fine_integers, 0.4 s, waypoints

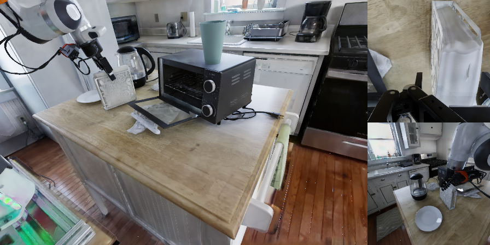R 523 140 141, 25 -8 -96, 33 94 0, 77. Camera 30 -583 391, 69 47 -55, 52 -85 -8
52326,13961,14069,4807,28348,-604,7692

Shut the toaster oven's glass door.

44735,13644,19798,4709,28422,-323,6027
